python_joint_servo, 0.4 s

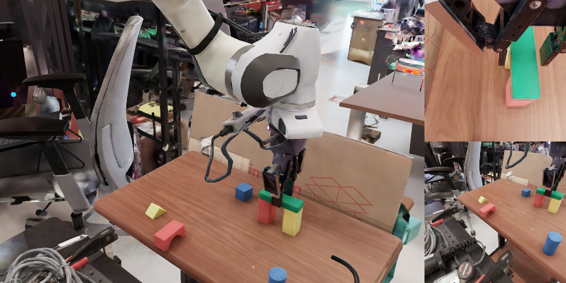R joints 13 38 -19 -106 17 141 69, 636 -59 78, -1 0 -100, -99 -10 1, 45. Camera 52 -398 546, 66 60 -46, 67 -74 0
arm.servo_j([0.225, 0.662, -0.333, -1.848, 0.288, 2.467, 1.205])
arm.gripper.move(0.045)

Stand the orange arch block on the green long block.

arm.servo_j([0.242, 0.588, -0.349, -1.875, 0.255, 2.423, 1.201])
arm.gripper.move(0.068)
